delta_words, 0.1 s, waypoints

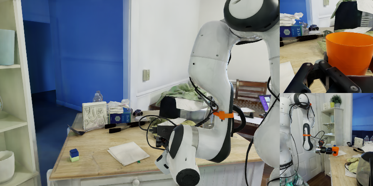R 143 385 825, -1 8 100, 100 0 1, 68. Camera 493, 0 22 98, 100 -2 0

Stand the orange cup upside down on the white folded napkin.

R right 3 up 8 near 1 tipaway 2 cw 1 close 40
